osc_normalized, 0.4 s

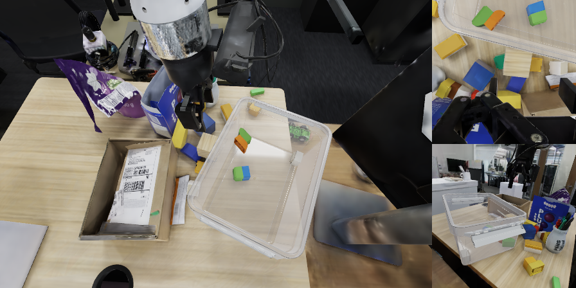R 505 176 208, 3 15 -99, 98 -21 0, 72. Camera 753 194 554, -46 1 -89, 1 100 1

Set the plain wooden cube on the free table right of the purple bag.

[0.072, 0.057, -0.456, 0.075, -0.005, -0.110, -0.79]
